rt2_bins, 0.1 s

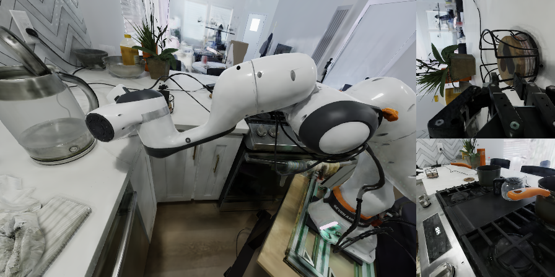R 794 261 81, 62 -74 -27, -17 22 -96, 24. Camera 260 558 382, 45 -64 -62, -73 -66 15

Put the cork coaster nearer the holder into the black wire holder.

0 127 129 140 128 128 128 184
